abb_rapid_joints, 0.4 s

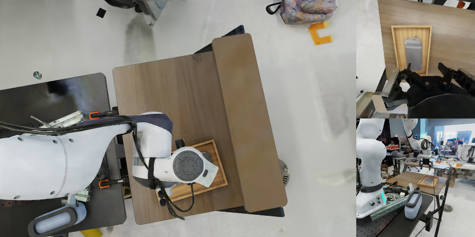R joints -2 25 -5 -116 2 141 -18, 597 -73 140, 0 1 -100, -17 99 1, 88. Camera 575 -46 1121, 2 12 -99, 99 -13 0
MoveAbsJ [-2.5,24.6,-4.8,-116.4,2.4,141.5,-18.0], vmax, fine, tool0;
g_MoveTo 88.1;

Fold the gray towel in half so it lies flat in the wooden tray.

MoveAbsJ [-2.1,24.2,-5.1,-116.8,2.5,141.3,-18.1], vmax, fine, tool0;
g_MoveTo 88.4;
